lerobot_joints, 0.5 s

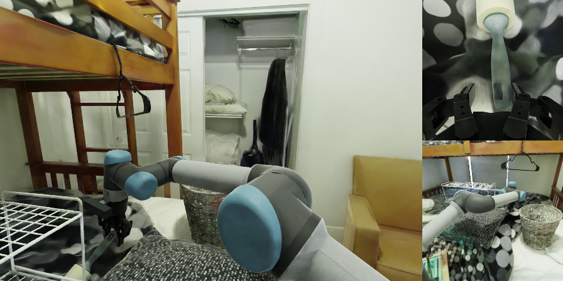R joints -159 -24 30 -104 -86 -103, 798 466 121, 11 12 -99, 82 55 16, 50. Camera 54 511 592, 85 -49 -20, -50 -87 -1
{"j1.pos": -159.2, "j2.pos": -24.4, "j3.pos": 30.0, "j4.pos": -104.0, "j5.pos": -85.7, "j6.pos": -103.0, "grip.pos": 59}

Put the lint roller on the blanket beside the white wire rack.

{"j1.pos": -159.1, "j2.pos": -26.8, "j3.pos": 28.4, "j4.pos": -100.6, "j5.pos": -85.9, "j6.pos": -102.9, "grip.pos": 88}
